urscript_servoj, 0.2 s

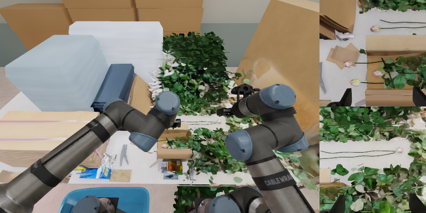R joints -73 -54 -112 -76 81 17, 378 -370 422, 49 -2 -87, -3 -100 0, 88. L joints -127 -79 -100 -76 102 -37, 332 -45 374, 34 1 -94, 1 -100 0, 87. Camera -54 -23 947, 68 1 -73, 1 -100 0
servoj([-1.2689, -0.9418, -1.9591, -1.3316, 1.4133, 0.2911]) # right
rq_move(0) # right
servoj([-2.2220, -1.3707, -1.7397, -1.3269, 1.7839, -0.6432]) # left
rq_move(2) # left

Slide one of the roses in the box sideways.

servoj([-1.2842, -0.9438, -1.9652, -1.3181, 1.4357, 0.2482]) # right
rq_move(118) # right
rq_move(0) # left
